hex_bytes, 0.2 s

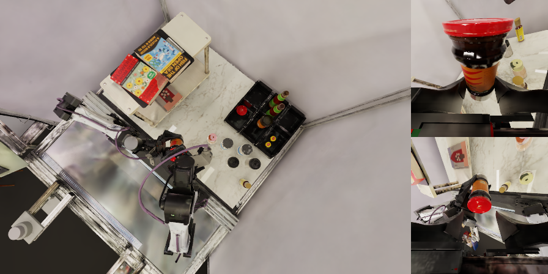R -124 668 -3, -14 80 59, 57 55 -61, 85. L -133 777 71, 100 1 -5, -5 60 -80, 64. Camera 1024, -1 99 13, 100 1 0

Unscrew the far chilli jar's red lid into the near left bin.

7FC7FB8AD7DD7F67F500A800800800800800800766
